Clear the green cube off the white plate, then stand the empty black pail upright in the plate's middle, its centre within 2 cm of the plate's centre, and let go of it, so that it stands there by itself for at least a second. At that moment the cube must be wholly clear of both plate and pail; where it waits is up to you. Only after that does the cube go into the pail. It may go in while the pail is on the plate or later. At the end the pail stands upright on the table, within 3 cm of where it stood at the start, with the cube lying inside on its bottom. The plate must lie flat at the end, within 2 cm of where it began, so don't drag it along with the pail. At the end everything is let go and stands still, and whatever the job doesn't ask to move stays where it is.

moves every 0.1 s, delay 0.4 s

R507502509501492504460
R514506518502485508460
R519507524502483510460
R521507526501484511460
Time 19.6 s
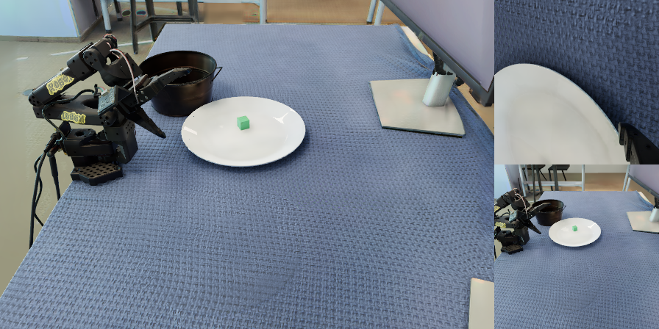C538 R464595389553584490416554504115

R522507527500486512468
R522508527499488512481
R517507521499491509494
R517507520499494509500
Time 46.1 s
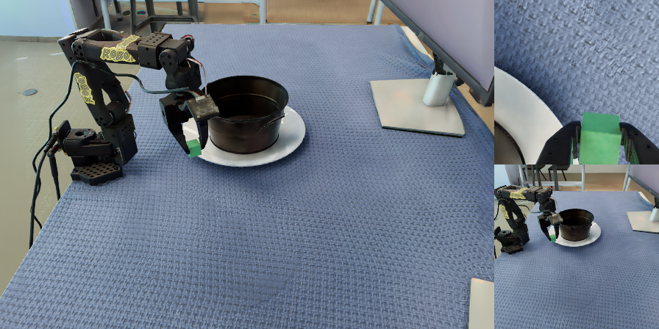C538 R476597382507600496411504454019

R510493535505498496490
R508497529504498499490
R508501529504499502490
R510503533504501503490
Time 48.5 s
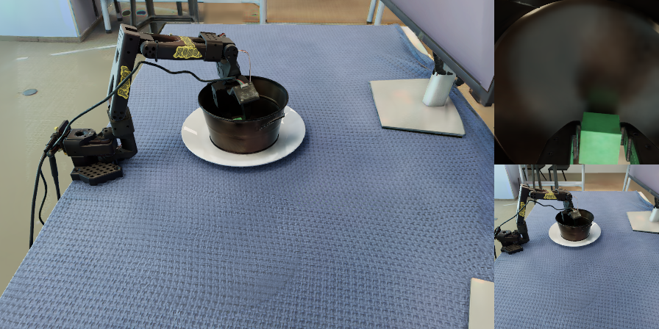C538 R492610416509600501407509464019

hold
R500500501500499500524
R500500501500499500524
R500500500500500500520
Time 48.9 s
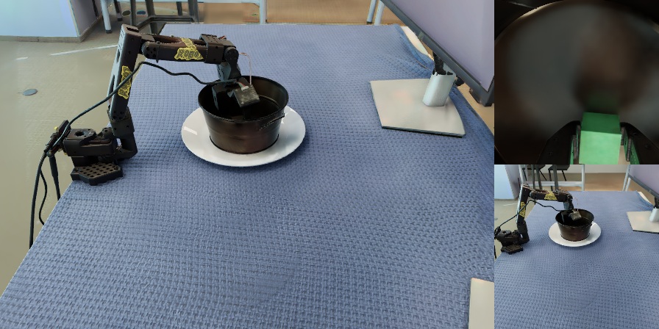C538 R492612416509600501407508464019

R500500500500500500506
hold
hold
hold
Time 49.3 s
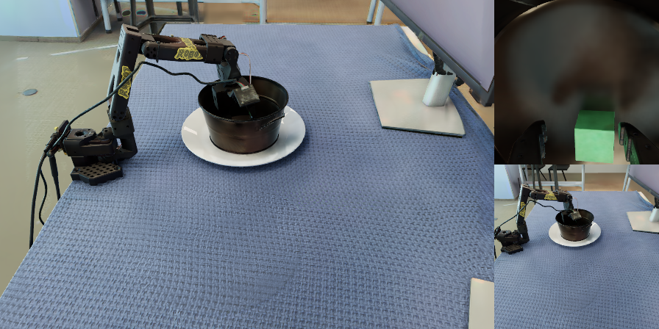C538 R492612416509600501407508463038

R494478498
R487456495
R486447494502501495500
R488449494503501492500
R483460492504500490500
R479470491504500488500
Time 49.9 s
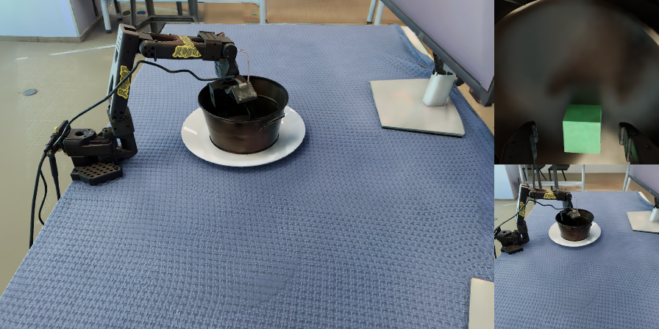C538 R489607415505600499407505463041

R473487488502500493500
R469498487501500497500
R481511491501501498500
R494519496501501497500
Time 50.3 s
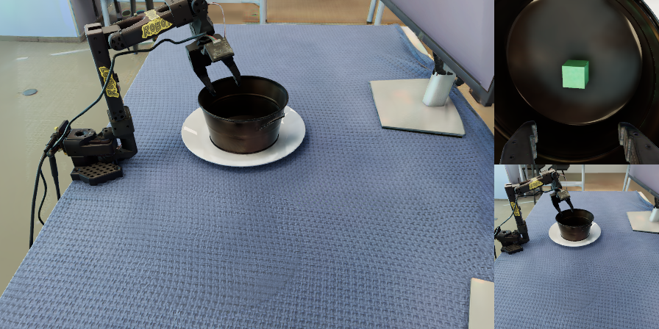C538 R483589413519598505409519463041

R502521499
R506516501500500501500
R506514501
R505512501499501503500
